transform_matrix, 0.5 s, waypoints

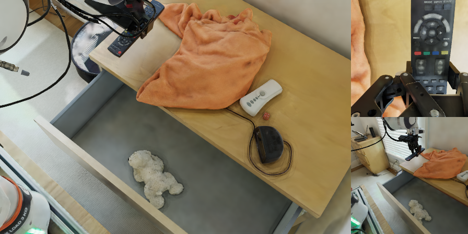R 573 134 81, 3 -2 -100, -2 100 -2, 50. Camera 131 -400 912, 33 28 -90, 65 -76 0
matrix: -1.000 -0.017 0.025 0.573 -0.017 1.000 -0.023 0.134 -0.025 -0.023 -0.999 0.081; gripper: 0.050

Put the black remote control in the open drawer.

matrix: -0.844 -0.536 0.000 0.493 -0.536 0.844 -0.001 -0.055 0.000 -0.001 -1.000 0.151; gripper: 0.009
